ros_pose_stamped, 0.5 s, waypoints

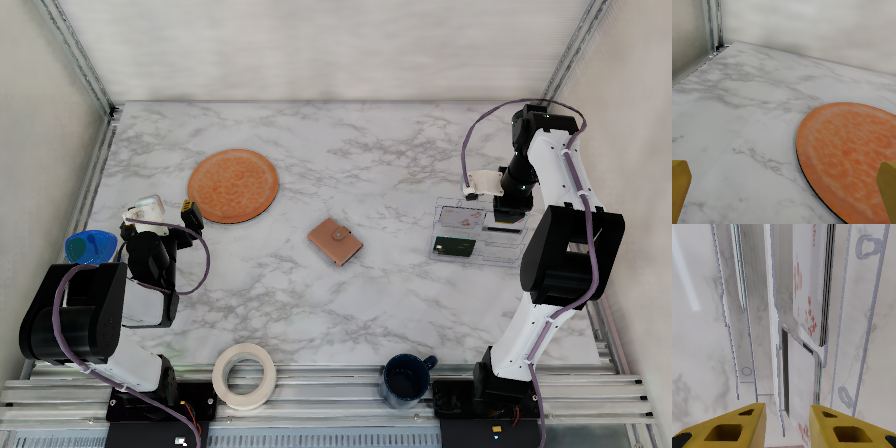R 345 -359 125, 0 0 -100, 99 -14 -1, 21. L 363 337 107, 97 18 -18, 20 -97 13, 93. Camera -164 -6 944, 51 -2 -86, -1 -100 1
right_pose: {position: {x: 0.3452, y: -0.3593, z: 0.1250}, orientation: {x: -0.754, y: -0.657, z: 0.002, w: 0.002}}
right_gripper: {position: 0.0207}
left_pose: {position: {x: 0.3630, y: 0.3375, z: 0.1071}, orientation: {x: -0.759, y: -0.121, z: -0.639, w: 0.016}}
left_gripper: {position: 0.0930}

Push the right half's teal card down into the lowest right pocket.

right_pose: {position: {x: 0.3565, y: -0.3797, z: 0.1229}, orientation: {x: -0.745, y: -0.666, z: -0.015, w: -0.013}}
right_gripper: {position: 0.0210}
left_pose: {position: {x: 0.3631, y: 0.3375, z: 0.1073}, orientation: {x: -0.759, y: -0.121, z: -0.639, w: 0.016}}
